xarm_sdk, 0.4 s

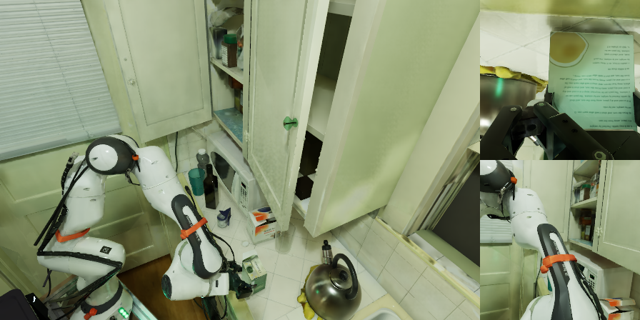R 372 -362 63, 77 -35 -54, 41 91 -1, 73. Camera -77 -654 1006, 64 49 -59, 61 -79 1
arm.set_servo_cartesian([371.8, -361.6, 62.7, -179.0, 57.5, 156.5])
arm.set_gripper_position(701)

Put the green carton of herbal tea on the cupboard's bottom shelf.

arm.set_servo_cartesian([368.5, -357.5, 90.0, -180.3, 57.6, 155.7])
arm.set_gripper_position(321)
